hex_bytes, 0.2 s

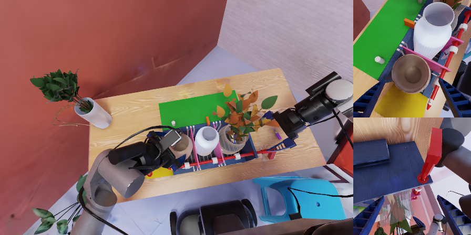R 323 702 177, -62 70 -35, 22 -27 -94, 101. L -42 649 138, 46 79 39, 64 1 -77, 101. Camera 895, -5 93 37, 100 5 0

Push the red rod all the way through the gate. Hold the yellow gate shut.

9C591183C69DA419C6001800800800800800800002
